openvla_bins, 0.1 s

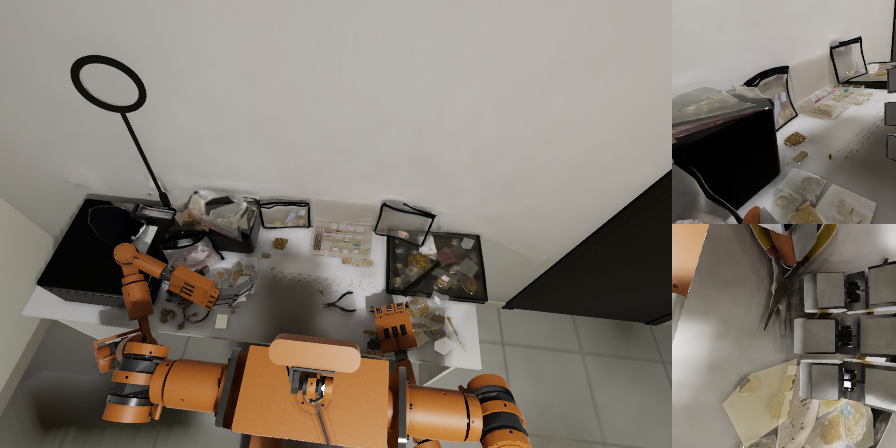R 176 412 1337, 8 65 76, -68 59 -43, 20, tips -136 -59 124, -122 -83 117, -95 -108 119, -76 -134 107. L -432 168 1305, 9 -61 78, 95 -19 -25, 121, tips -132 38 143, -217 178 107, -192 209 104, -161 233 94. Camera 1356, 2 -53 -85

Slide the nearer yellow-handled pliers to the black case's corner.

130 128 128 128 128 129 43 128 128 128 128 128 128 128 128 128 128 128 128 128 128 128 128 128 128 255 128 128 128 128 128 128 128 128 128 128 128 128
